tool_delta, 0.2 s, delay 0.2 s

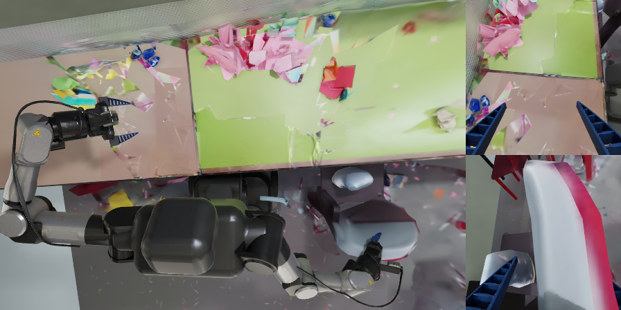R 514 1194 -498, 59 75 30, 8 31 -95, 81. L -463 876 39, 62 77 16, 21 3 -98, 100. Camera 1168, -12 99 -9, 99 12 0

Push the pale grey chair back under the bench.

R499480508501497499499 L500500500500500500501
